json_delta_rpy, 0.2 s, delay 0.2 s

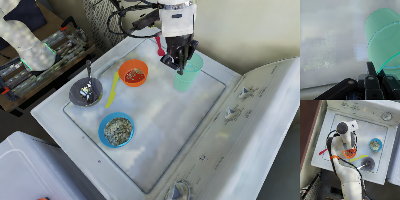R 735 257 141, 25 -2 -97, 18 98 3, 4. Camera 868 -42 544, -30 34 -89, 75 66 -1

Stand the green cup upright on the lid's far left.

{"arm": {"position": {"x": 0.0, "y": 0.7, "z": -0.2}, "grip": 0.00}}
